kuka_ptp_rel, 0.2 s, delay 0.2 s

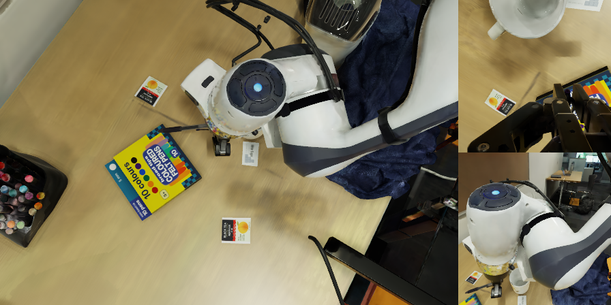R joints 3 42 16 -97 -37 146 12, 695 194 167, 25 -10 -96, -47 86 -21, 15. Camera 538 436 980, 13 -24 -96, -88 -47 0

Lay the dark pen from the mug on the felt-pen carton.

PTP_REL {A1 4.93, A2 1.69, A3 -4.31, A4 1.35, A5 -1.53, A6 2.84, A7 11.76}
GRIP(0.2)
